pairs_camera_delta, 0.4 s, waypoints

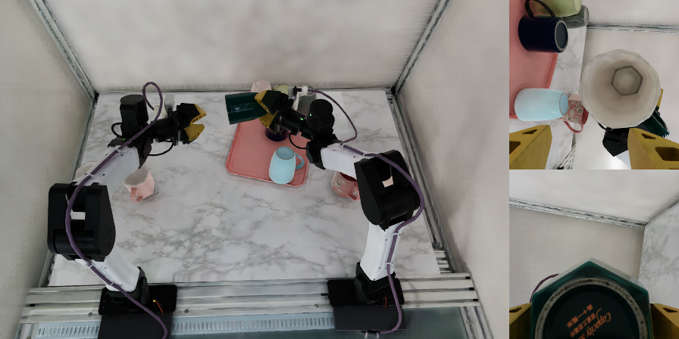R 11 -180 930, -87 -44 20, 4 34 94, 72. L -144 -135 918, 85 -28 44, 22 -58 -79, 47. Camera 967, 1 -50 -87

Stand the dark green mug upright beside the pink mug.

R: position x=+7 y=-11 z=-43 rotation rx=+2.5 ry=-8.6 rz=+6.0 grip=-41 | L: position x=+21 y=-12 z=-18 rotation rx=+4.1 ry=+8.1 rz=+0.9 grip=+1
